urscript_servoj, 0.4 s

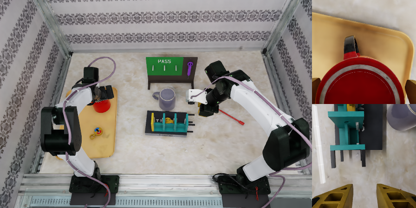R joints 24 87 75 -64 -17 -61, 269 -135 164, 9 36 -93, 100 -7 7, 25. L joints 0 95 59 -25 -6 -13, 391 327 80, 48 12 -87, 26 -96 1, 92. Camera -185 17 963, 51 3 -86, 1 -100 -3
servoj([0.4169, 1.5194, 1.3028, -1.1135, -0.2998, -1.0731]) # right
rq_move(187) # right
servoj([0.0028, 1.6538, 1.0254, -0.4317, -0.1026, -0.2252]) # left
rq_move(2) # left

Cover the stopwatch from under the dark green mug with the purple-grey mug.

rq_move(189) # right
servoj([0.0040, 1.5728, 0.9972, -0.4611, -0.0989, -0.2151]) # left
rq_move(0) # left
